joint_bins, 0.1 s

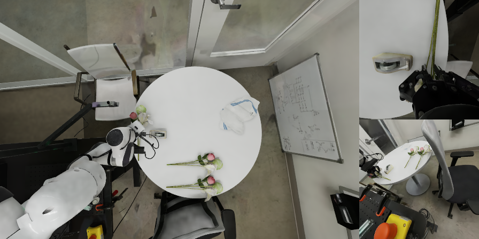R joints 19 41 9 -134 -53 173 -6, 355 285 41, 1 2 -100, -100 10 0, 32. Camera 622 292 961, 0 7 -100, 100 -8 0

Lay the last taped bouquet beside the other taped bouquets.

119 119 138 123 136 122 121 1
